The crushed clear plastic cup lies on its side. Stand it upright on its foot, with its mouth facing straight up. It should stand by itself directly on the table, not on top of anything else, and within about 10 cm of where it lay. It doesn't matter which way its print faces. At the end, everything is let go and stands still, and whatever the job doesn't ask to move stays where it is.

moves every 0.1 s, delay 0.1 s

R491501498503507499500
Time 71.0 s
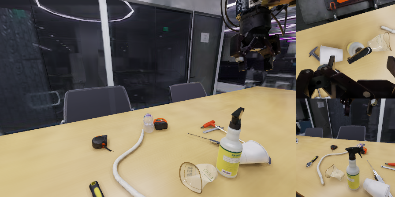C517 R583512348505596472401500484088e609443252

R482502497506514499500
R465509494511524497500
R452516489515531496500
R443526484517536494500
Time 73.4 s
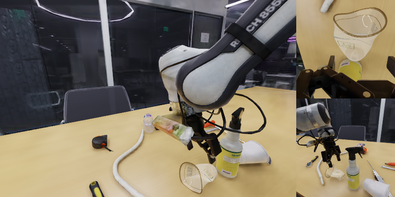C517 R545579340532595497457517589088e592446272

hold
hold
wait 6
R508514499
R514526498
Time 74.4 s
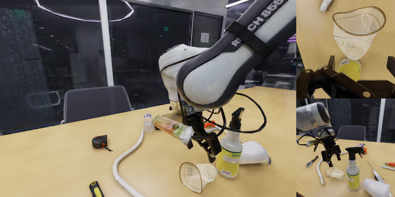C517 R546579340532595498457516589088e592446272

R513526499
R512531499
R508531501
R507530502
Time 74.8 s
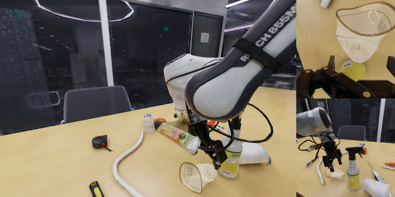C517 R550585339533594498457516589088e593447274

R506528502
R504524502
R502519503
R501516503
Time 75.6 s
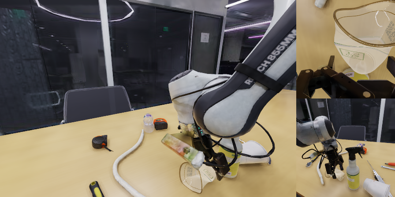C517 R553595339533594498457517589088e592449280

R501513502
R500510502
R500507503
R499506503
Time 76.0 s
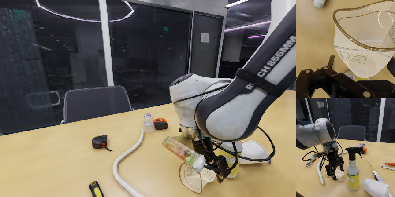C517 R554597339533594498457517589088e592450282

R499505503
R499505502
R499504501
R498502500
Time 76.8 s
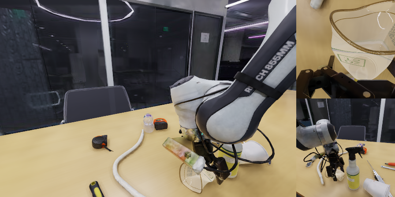C517 R554599339532595498457516589088e591450283

R500499501
hold
hold
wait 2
R501500500500501500460
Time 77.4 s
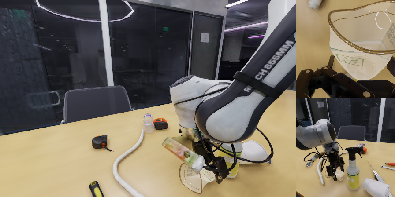C517 R554598340532595498457516589088e591450283

R501500500500501500460
R501500500500501500460
R500500499500500500460
R501500499499500500460
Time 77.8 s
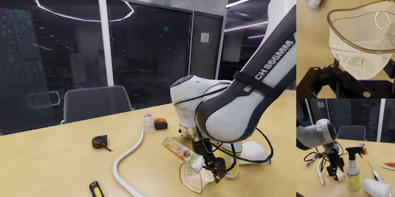C517 R554598340532595498458516589073e591450283

R501500499499500500460
R501500499499500500460
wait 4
R496495499
R492490499
R484483500499494502490
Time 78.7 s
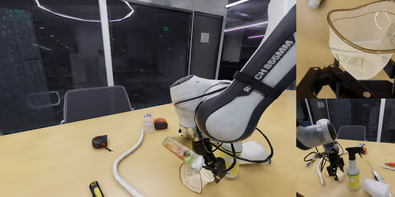C517 R554598340532595498458516589073e591450283

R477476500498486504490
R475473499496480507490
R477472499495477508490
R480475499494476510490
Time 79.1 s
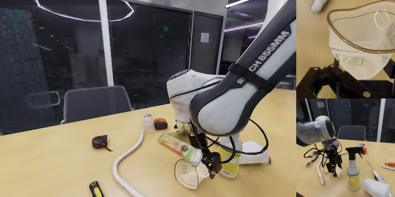C517 R548594340528596498447517583073e591449281

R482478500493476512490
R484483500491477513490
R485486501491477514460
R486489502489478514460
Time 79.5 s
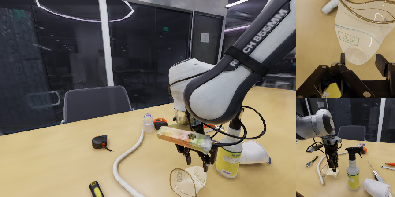C517 R543589340518598493428518567051e592448277

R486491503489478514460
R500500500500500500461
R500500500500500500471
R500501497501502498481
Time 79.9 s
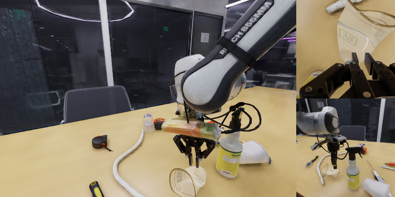C517 R541587340510599487418515554015e593448277

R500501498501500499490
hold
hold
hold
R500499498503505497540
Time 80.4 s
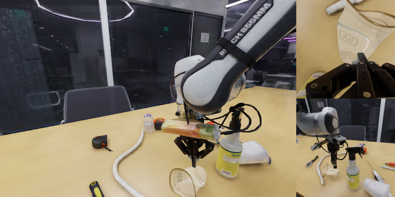C517 R541588340510599487418516555000e593448277

R501498497504510495540
R502497496506514494540
R503496495506516493540
R503495494507517492540
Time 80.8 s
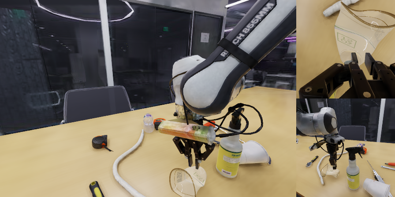C517 R540588339512599489424517563025e593448277

R504494493507518492540
R504494494507516493540
R504494495506513494540
R506498497505508496531
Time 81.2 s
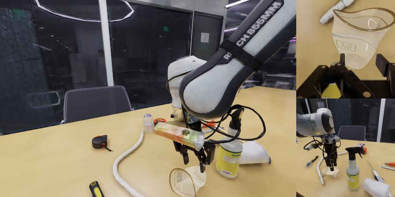C517 R540588338517598491437518576062e592448276

R506501498503504497522
R508510498502502498512
R508516498
R507520499
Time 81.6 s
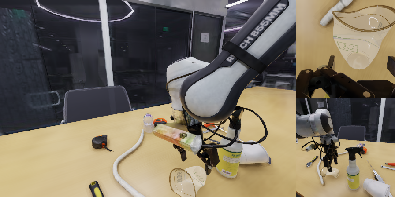C517 R541589337519598492442518579088e592448277

R503517501
R502516502
R501514503
R501514504
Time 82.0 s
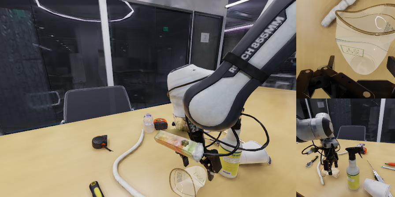C517 R543593336521597491442519579088e591449279

R501513503
R501512503
R500512503
R500512503
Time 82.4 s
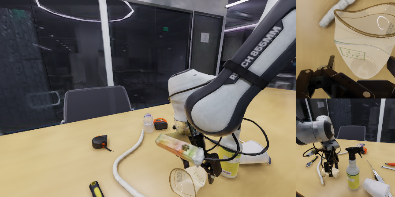C517 R543596336521597491442519579088e591450281

R500509503
R499507503
R499504503
R499503503
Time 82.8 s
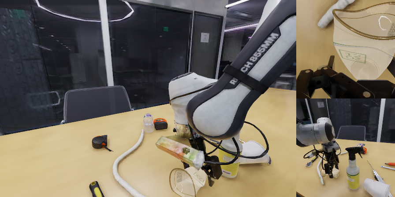C517 R544598336521597491442519579088e591450283

R499502503503500501500
R499502503503500501500
R499502502
hold
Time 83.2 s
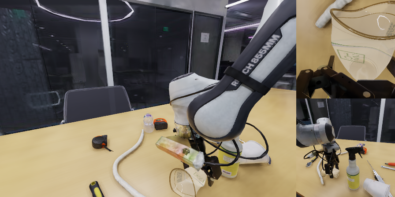C517 R544599336520598493442518580088e591450283

hold
hold
hold
hold
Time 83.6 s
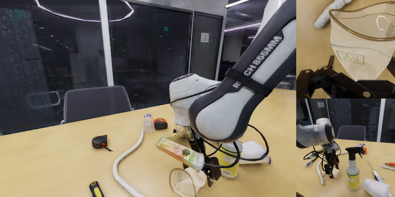C517 R543599336520598494442517580088e590450283

R500499500500500500460
R500499500500500500460
R500499500500500500460
R500499500500500500460
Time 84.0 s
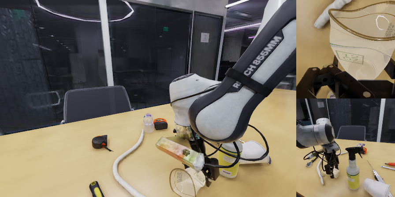C517 R543599336520598494442517580074e590450283

R500499500500500500460
R500499500500500500460
R500499500500500500460
hold
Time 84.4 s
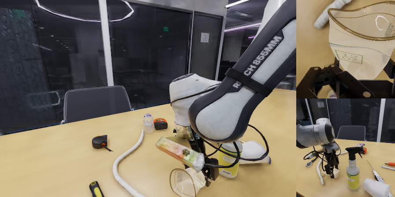C517 R543599336520598494442517580072e591450283

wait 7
R498494500
R495488501
R490480501498494503490
R486473500495488505490
R485472499491484508490
R488473498489481510490
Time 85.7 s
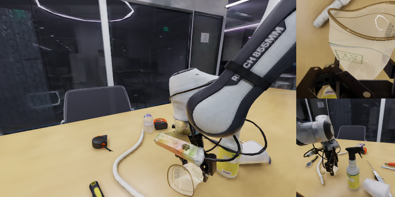C517 R540595338516599494437515576072e591449280

R491478498486481511490
R493483498484481512490
R494487498483482512490
R492490497481483513490
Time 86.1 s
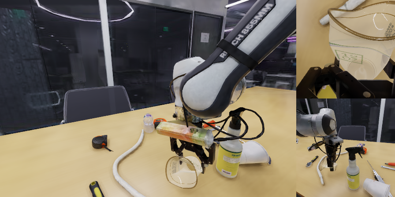C517 R538588338507599486423514562072e593448277

R491493497480484513490
R489497497479484514490
R488500497478485514490
R488503497476485514490
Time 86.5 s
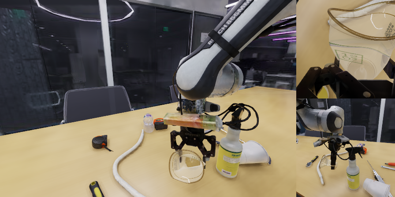C517 R537586337500596472413514547072e594449280

R487505498475486514490
R487505499475487514490
R486506500474488514490
R487507500473489514490
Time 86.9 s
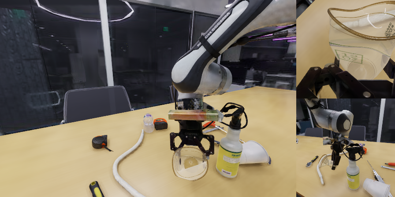C517 R537586336496588453406513532072e594453290

R487507500473489514490
R487508501472490513490
R488509502472491513490
R489509503472492512490
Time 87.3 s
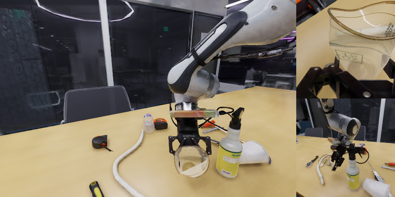C517 R536588335495574433402510519072e595462304

R491511504472493512490
R492511505472493511490
R494509506478495509490
R495510507484497507490
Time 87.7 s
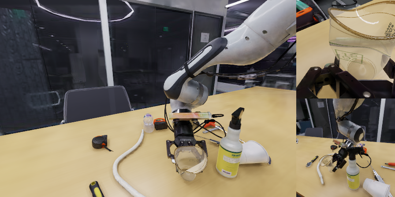C517 R534591334495556417401506510072e595475317

R496509507489498505490
R498507506492498504490
R499506505493498504490
R500504504494498503490
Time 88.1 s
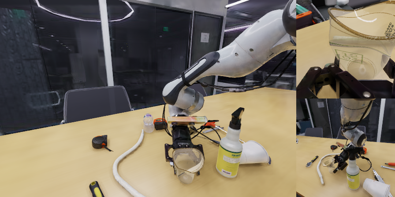C517 R533594335494547412400503509072e594485323

R501503503495498503490
R501501503496498503490
R501500502497498502490
R501500502498498502490
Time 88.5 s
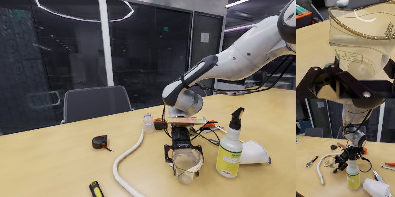C517 R533595335494545411400503509072e594487324

R502500502498498502490
R502501502498499502490
R502501501
hold
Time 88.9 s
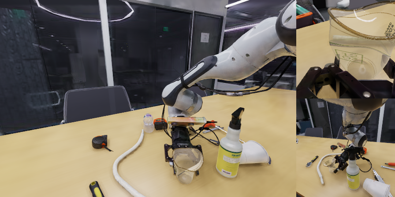C517 R533595335494544410400501507072e594488325

hold
hold
hold
hold
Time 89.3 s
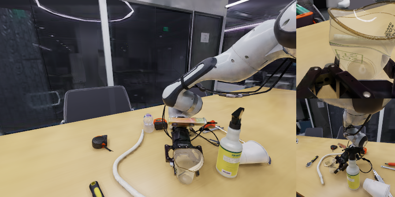C517 R533595335494543410400501507072e594489325

R499502500
R499505500
R499508500
R500510500
R500511500
R499512501
R499510502
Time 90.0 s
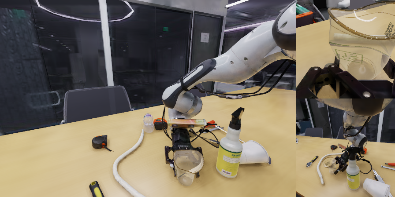C517 R533597335494542410400501507072e594490325

R499508502
R499507502
R499506502
R499505502
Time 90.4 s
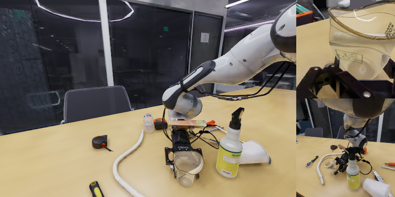C517 R533598335494542409400501507072e594491326

R499505502
R499505502
R499505502
R499504501
R500503501
R500503501
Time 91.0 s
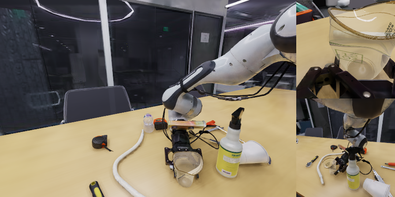C517 R533598335494543410400501507072e594491326

R500503501
R500503501
R500503501
R500503501
R500503501
R500502500
R500502500
R500502500
R500502500501500500516
R500502500501500500516
R500502500501500499516
R500499498499500499511
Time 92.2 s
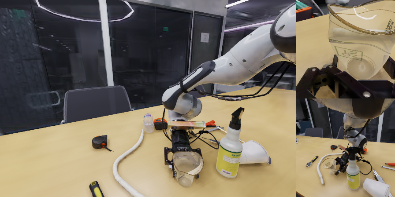C517 R533600336494545411400500507081e593491326

R501494496
R501492497
R501492497
R501492498
R501492498
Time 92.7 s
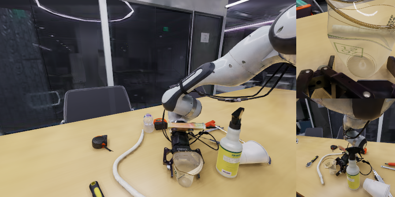C517 R533601336494545411400501507088e593492326

R500493498
R500494499
R499495500
R499491511
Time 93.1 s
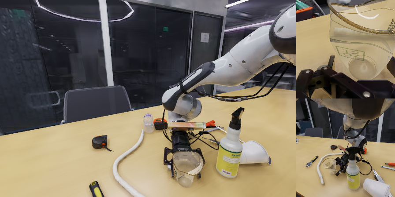C517 R534600335495544410400501506088e593491326

R499488520
R500479538
R501473551
R501468552
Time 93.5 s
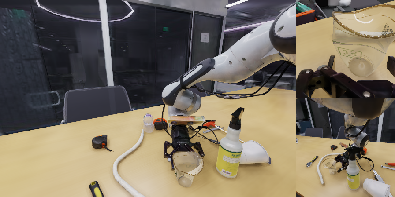C517 R534594341495544410400501506088e593491326

R499466547
R497481531
R496496518
R495507508
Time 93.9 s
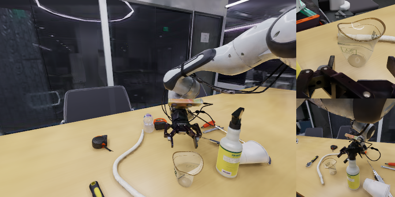C517 R536581353494545411400501507088e593494327

R496513503
R497513502
R498510502
R500505502
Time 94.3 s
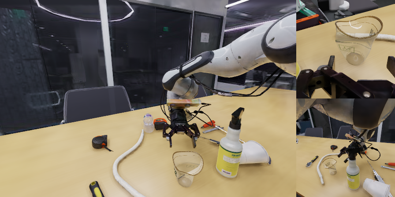C517 R534583354495544410400501507088e592496328

R500500502
R501497502
R500496501
R500497499
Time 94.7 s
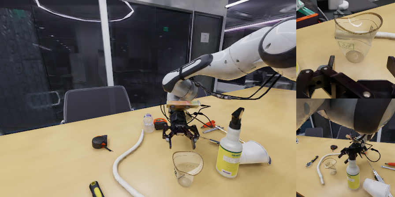C517 R534584355494543410400501507088e591499329

R500498498
R500499498
R501499498
R501499498
R501499498
R501499498
R501499498
R501499498
hold
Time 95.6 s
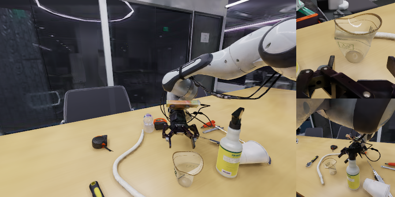C517 R534584355494543410400501507088e591498328

hold
hold
hold
hold
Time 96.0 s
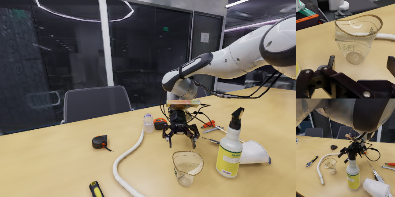C517 R534583354495543410400502507088e591498328

R500501502
R500501502
hold
